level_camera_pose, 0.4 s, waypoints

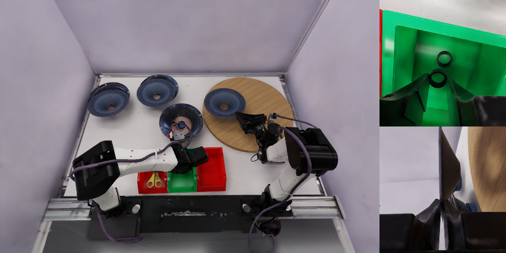R 230 726 496, -36 10 93, 6 99 -9, 2. L -39 809 281, -12 86 49, 97 1 23, 22. Camera 856, 0 86 51, 100 0 0
R557681374464510593506599491002 L490702320488586549597501523022

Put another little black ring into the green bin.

R557681374463510592506599492000 L490702320487586549597501523007
